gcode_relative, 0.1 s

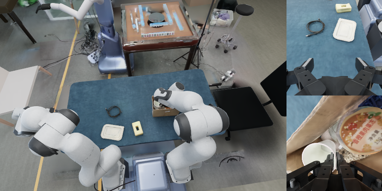R 436 -189 120, 7 30 -95, -67 -69 -27, 5. L 348 547 197, 1 -71 -71, -100 -2 0, 85. Camera -101 -3 1233, 50 -3 -86, -11 -99 -3

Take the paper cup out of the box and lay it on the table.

T1 G91 G1 X-0.2 Y-1.0 Z3.7 A0.0 B0.0 C0.0 S5.5
T2 G91 G1 X0.0 Y0.0 Z0.0 A0.0 B0.0 C0.0 S85.0
